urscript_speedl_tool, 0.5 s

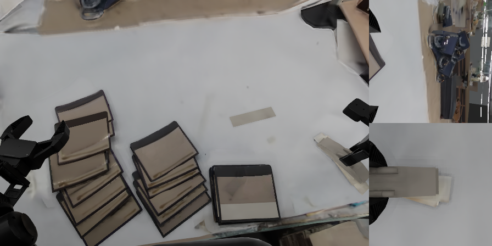R 532 679 222, 0 100 0, 79 0 61, 42. L -359 514 278, 15 25 96, 99 -2 -15, 94. Camera 720, 0 89 45, 100 0 0

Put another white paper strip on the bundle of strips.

speedl(in_tool([-0.001, 0.000, 0.034, 0.00, 0.00, 0.00]), a=5) # right
rq_move(170) # right
speedl(in_tool([0.000, 0.000, 0.000, 0.00, 0.00, 0.00]), a=5) # left
rq_move(0) # left
